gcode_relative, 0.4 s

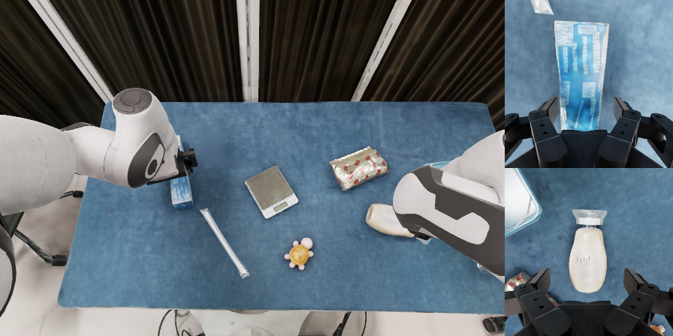R 376 -399 128, 2 1 -100, -94 35 -1, 85. L 519 181 41, -2 -1 -100, -24 97 0, 65. Camera 179 -34 851, 40 1 -92, -2 -100 -2

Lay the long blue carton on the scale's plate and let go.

T1 G91 G1 X-0.1 Y-0.3 Z0.0 A0.3 B-0.2 C0.3 S85.0
T2 G91 G1 X0.2 Y-0.3 Z-0.1 A0.0 B0.0 C-0.3 S24.8
